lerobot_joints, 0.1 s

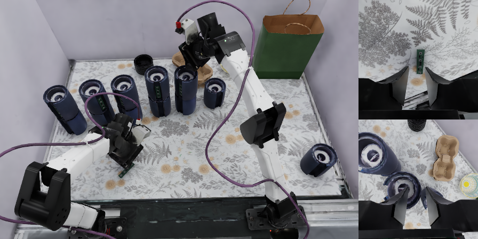R joints 23 135 154 -63 -15 -18, 513 -52 255, 55 50 -67, 72 -69 7, 34. L joints -23 82 47 -41 3 19, 227 212 45, 21 -14 -97, -66 -75 -3, 34. Camera -178 11 952, 54 -1 -84, -6 -100 -3
{"right_j1.pos": 22.9, "right_j2.pos": 135.1, "right_j3.pos": 154.5, "right_j4.pos": -62.7, "right_j5.pos": -15.2, "right_j6.pos": -17.9, "right_grip.pos": 37, "left_j1.pos": -22.9, "left_j2.pos": 81.8, "left_j3.pos": 47.3, "left_j4.pos": -41.5, "left_j5.pos": 2.9, "left_j6.pos": 18.8, "left_grip.pos": 37}

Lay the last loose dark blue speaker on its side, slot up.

{"right_j1.pos": 22.8, "right_j2.pos": 131.2, "right_j3.pos": 153.8, "right_j4.pos": -65.1, "right_j5.pos": -13.0, "right_j6.pos": -15.8, "right_grip.pos": 38, "left_j1.pos": -23.1, "left_j2.pos": 81.6, "left_j3.pos": 46.5, "left_j4.pos": -41.0, "left_j5.pos": 3.5, "left_j6.pos": 19.2, "left_grip.pos": 37}
